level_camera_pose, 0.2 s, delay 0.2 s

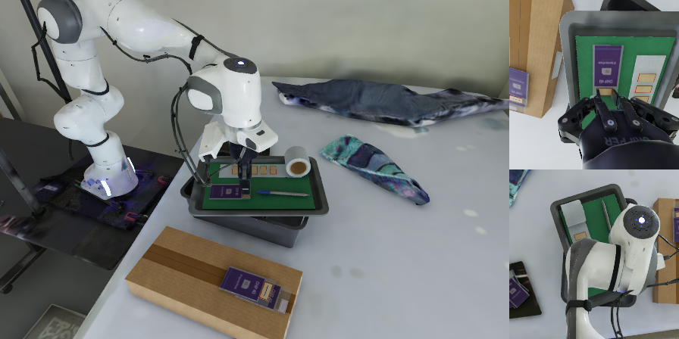R -22 565 611, 1 100 -1, 0 1 100, 30. Camera 714, 0 64 77, 100 0 0
R494641403501600499500501600030

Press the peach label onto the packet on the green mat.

R495642402500600499500501600016
